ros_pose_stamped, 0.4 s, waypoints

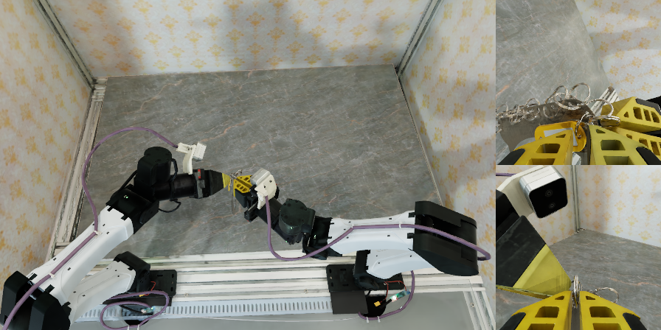R 192 24 229, 73 69 -2, 68 -73 -6, 3. L 204 59 221, 29 -89 -36, -40 -46 79, 8. Camera -170 -3 975, 48 0 -88, -3 -100 -2
right_pose: {position: {x: 0.1921, y: 0.0237, z: 0.2286}, orientation: {x: -0.672, y: -0.243, z: -0.642, w: 0.278}}
right_gripper: {position: 0.0034}
left_pose: {position: {x: 0.2036, y: 0.0588, z: 0.2205}, orientation: {x: 0.820, y: -0.099, z: 0.236, w: 0.512}}
left_gripper: {position: 0.0084}

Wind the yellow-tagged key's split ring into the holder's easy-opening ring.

right_gripper: {position: 0.0000}
left_pose: {position: {x: 0.2039, y: 0.0583, z: 0.2254}, orientation: {x: 0.840, y: -0.141, z: 0.197, w: 0.485}}
left_gripper: {position: 0.0081}
